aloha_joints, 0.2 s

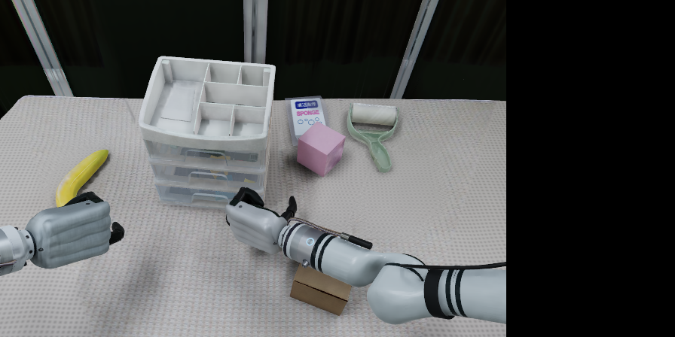R joints 41 -107 26 -69 -111 23 -98, 452 -11 50, 77 -19 -60, 4 97 -26, 99, tips -23 70 139, -32 155 142, -33 83 87, -45 85 69, -60 80 59. L joints -25 -53 -8 -108 110 39 73, 340 283 130, 61 39 -69, 25 -92 -30, 101, tips -9 69 141, 5 157 147, 14 81 85, 30 86 76, 47 84 69. Camera -1 -1 714, 63 1 -78, 4 -100 1
[-0.442, -0.928, -0.141, -1.890, 1.916, 0.677, 1.283, 0.96, -0.009, 0.069, 0.141, 0.005, 0.157, 0.147, 0.014, 0.081, 0.085, 0.030, 0.086, 0.076, 0.047, 0.084, 0.069, 0.714, -1.872, 0.458, -1.212, -1.932, 0.400, -1.714, 0.94, -0.023, 0.070, 0.139, -0.032, 0.155, 0.142, -0.033, 0.083, 0.087, -0.045, 0.085, 0.069, -0.060, 0.080, 0.059]

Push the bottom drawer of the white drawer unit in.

[-0.442, -0.928, -0.141, -1.890, 1.916, 0.677, 1.283, 1.00, -0.009, 0.069, 0.141, 0.005, 0.157, 0.147, 0.014, 0.081, 0.085, 0.030, 0.086, 0.076, 0.047, 0.084, 0.069, 0.758, -1.861, 0.444, -1.178, -1.947, 0.432, -1.659, 0.99, -0.023, 0.070, 0.139, -0.032, 0.155, 0.142, -0.033, 0.083, 0.087, -0.045, 0.085, 0.069, -0.060, 0.080, 0.059]
